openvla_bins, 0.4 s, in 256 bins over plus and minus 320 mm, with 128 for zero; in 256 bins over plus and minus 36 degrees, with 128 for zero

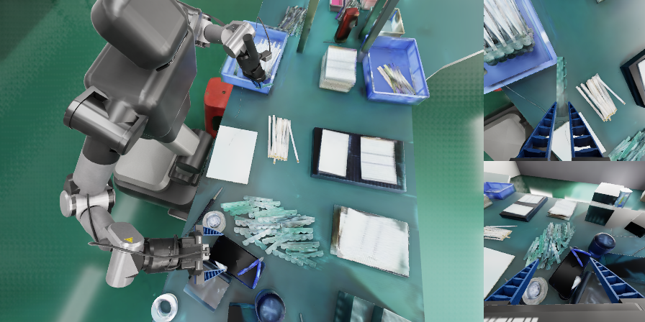R -70 291 729, 80 17 57, 9 91 -39, 101. L 80 -361 1094, 33 31 89, 71 54 -45, 21. Camera 1038, 0 -38 -93

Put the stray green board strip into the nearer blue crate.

128 128 128 128 128 128 255 92 74 160 174 80 46 0
